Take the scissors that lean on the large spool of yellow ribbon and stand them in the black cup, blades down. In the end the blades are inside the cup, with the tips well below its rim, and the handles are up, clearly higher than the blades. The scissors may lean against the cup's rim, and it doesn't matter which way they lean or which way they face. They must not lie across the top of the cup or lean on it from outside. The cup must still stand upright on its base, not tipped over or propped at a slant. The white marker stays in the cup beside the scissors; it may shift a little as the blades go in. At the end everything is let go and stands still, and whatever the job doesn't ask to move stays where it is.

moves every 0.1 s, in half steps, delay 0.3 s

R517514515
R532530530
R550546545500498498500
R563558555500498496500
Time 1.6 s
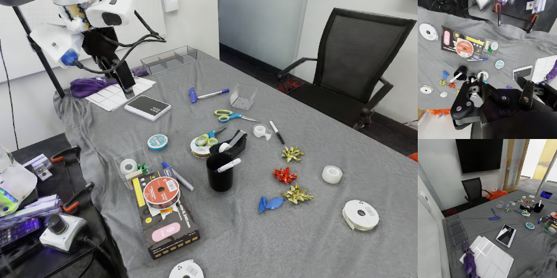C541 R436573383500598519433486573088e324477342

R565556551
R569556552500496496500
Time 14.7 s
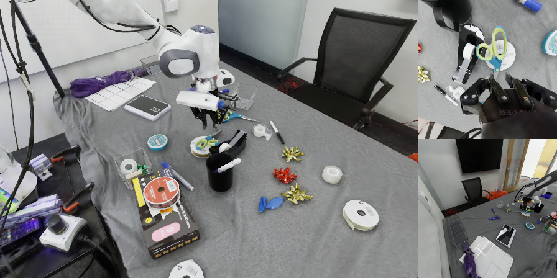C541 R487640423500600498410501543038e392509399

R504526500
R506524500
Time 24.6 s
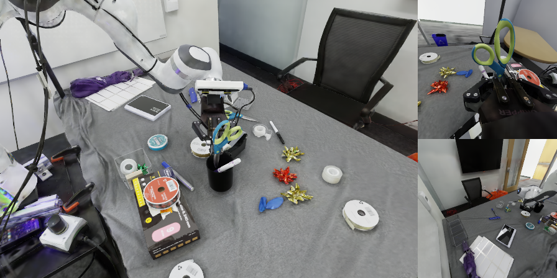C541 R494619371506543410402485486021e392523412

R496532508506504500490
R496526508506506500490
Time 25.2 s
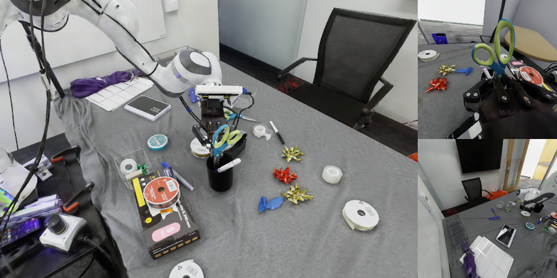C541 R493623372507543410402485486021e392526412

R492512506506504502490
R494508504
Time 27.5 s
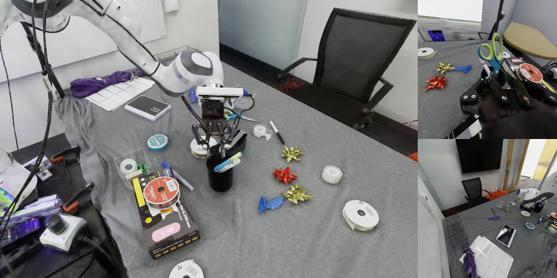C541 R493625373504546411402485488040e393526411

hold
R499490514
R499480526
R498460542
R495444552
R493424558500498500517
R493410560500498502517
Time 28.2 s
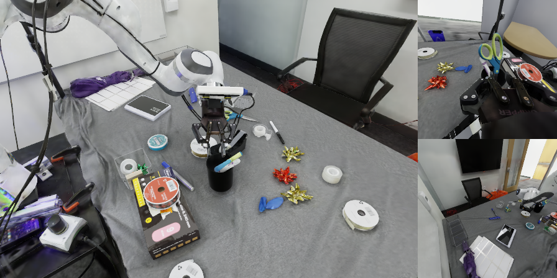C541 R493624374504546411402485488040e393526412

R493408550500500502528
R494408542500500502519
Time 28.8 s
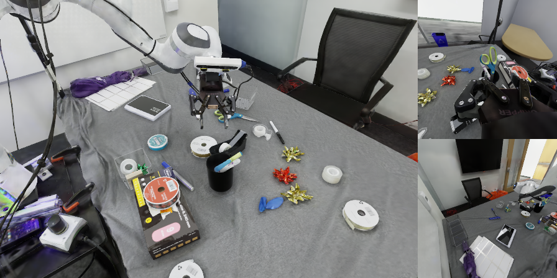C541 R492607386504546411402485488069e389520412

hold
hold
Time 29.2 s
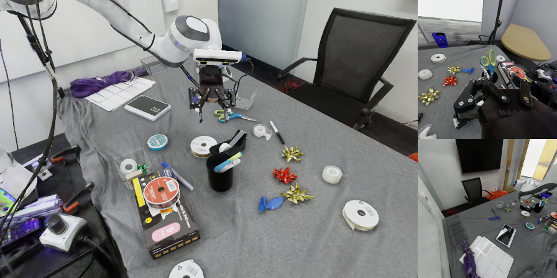C541 R492604386504547412402485488070e388519412

hold
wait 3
R502498498
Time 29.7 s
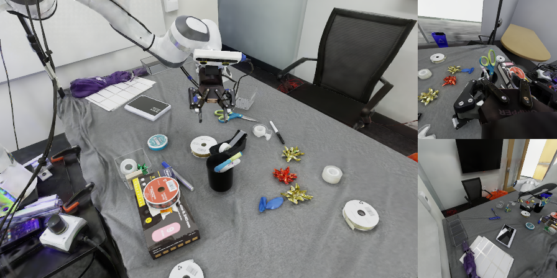C541 R492604386504547412402484488070e388519412

R502496496
R502496496
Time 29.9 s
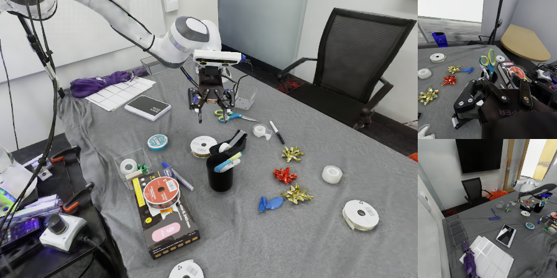C541 R492605387504546411402484488070e388519412

hold
hold
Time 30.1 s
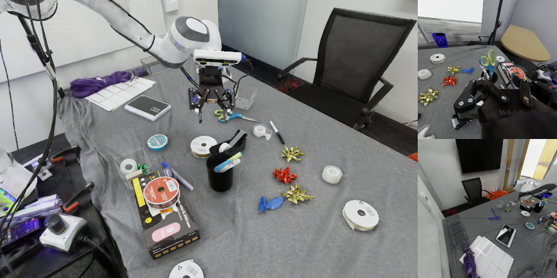C541 R492604386504546411402484488070e388519412

done
